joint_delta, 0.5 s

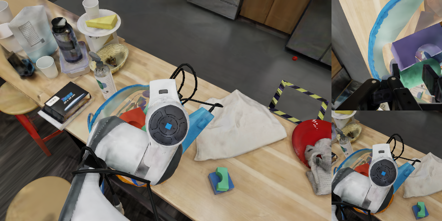R joints 13 -27 4 -147 22 158 -75, 515 162 279, 56 29 -77, -81 35 -46, 37. Camera 147 -10 882, 50 22 -83, 41 -91 0

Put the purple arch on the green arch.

R508537499509507535493501
